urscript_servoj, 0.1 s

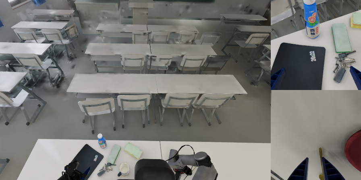R joints -62 -54 102 -89 123 -81 29, 254 -434 29, -16 -62 -77, 73 45 -51, 21. L joints 32 24 56 -124 -89 -77 -36, 237 418 245, 74 -30 -60, -38 -93 0, 102. Camera -65 54 1361, 69 -1 -72, 1 -100 2
servoj([-1.0851, -0.9410, 1.7807, -1.5513, 2.1532, -1.4217, 0.5007]) # right
rq_move(202) # right
servoj([0.5618, 0.4138, 0.9693, -2.1572, -1.5447, -1.3512, -0.6233]) # left
rq_move(0) # left

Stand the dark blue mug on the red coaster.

servoj([-1.1482, -1.0088, 1.7320, -1.6934, 2.0885, -1.4722, 0.5314]) # right
rq_move(185) # right
